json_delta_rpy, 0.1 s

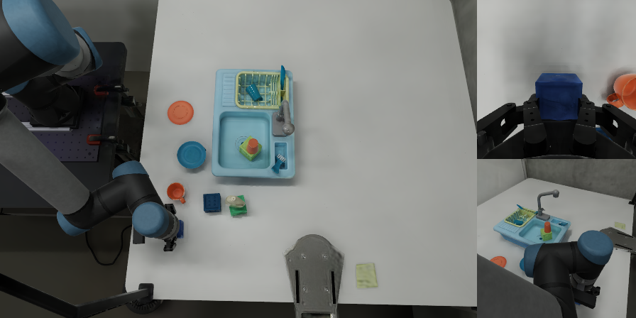R 391 -379 74, 0 0 -100, -7 100 0, 42. Camera 594 -456 1095, -1 29 -96, 100 2 0

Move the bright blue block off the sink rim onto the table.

{"arm": {"position": {"x": -0.1, "y": 0.1, "z": -5.3}, "grip": 0.02}}
